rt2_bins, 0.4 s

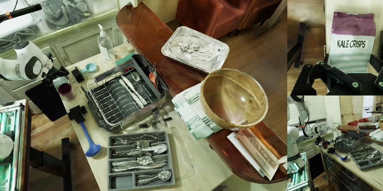R 314 343 19, 15 4 -99, 95 28 16, 85. Camera 636 -406 960, 13 49 -86, 97 -25 1

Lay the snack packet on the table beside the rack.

0 128 128 128 128 128 128 0
